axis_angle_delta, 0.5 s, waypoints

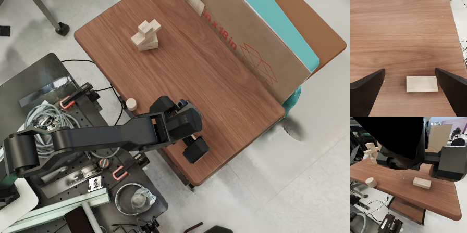R 509 -138 53, 57 3 -82, 4 -100 0, 80. Camera 317 -337 1115, 16 22 -96, 82 -58 0

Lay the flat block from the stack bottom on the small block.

position: -1.8 -2.6 -1.2; rotation: -0.24 -0.52 -0.82 0.8; gripper: 8.1
